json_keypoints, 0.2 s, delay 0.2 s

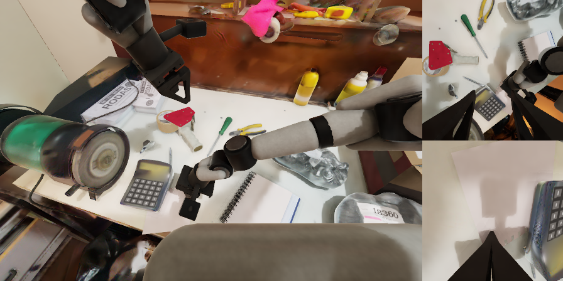R 318 136 13, -2 40 -92, 19 90 39, 0. L 401 131 319, 25 -34 -91, -82 -58 -1, 50. Base. Camera 63 60 517, 70 0 -72, 0 -100 0
{"right": {"points": [320.6, 87.6, 122.6, 316.0, 126.5, 8.7, 319.8, 144.6, 16.5]}, "left": {"points": [371.4, 171.7, 427.4, 372.6, 110.6, 318.3, 429.7, 151.1, 318.7]}, "base": [0.0, 0.0, 0.000]}

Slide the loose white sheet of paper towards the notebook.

{"right": {"points": [325.3, 79.4, 122.5, 320.3, 118.5, 8.7, 324.2, 136.5, 16.5]}, "left": {"points": [371.4, 171.4, 427.2, 372.9, 110.6, 318.1, 429.6, 150.8, 318.6]}}
